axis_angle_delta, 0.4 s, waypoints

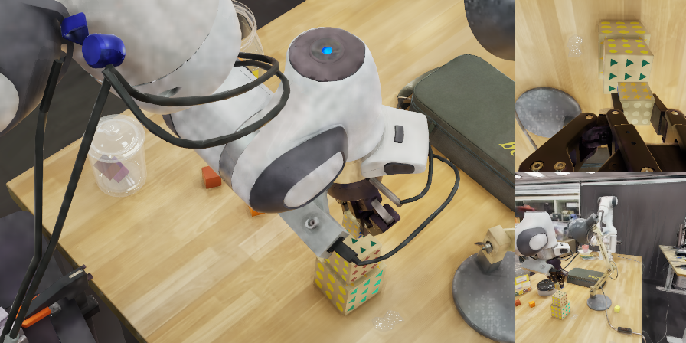R 532 -29 179, 24 3 -97, -10 99 1, 30. Camera 127 -459 1000, 32 53 -78, 86 -51 0

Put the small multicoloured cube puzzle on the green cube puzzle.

position: -0.1 0.0 -2.9; rotation: -0.01 0.04 -1.00 0.9; gripper: 0.5
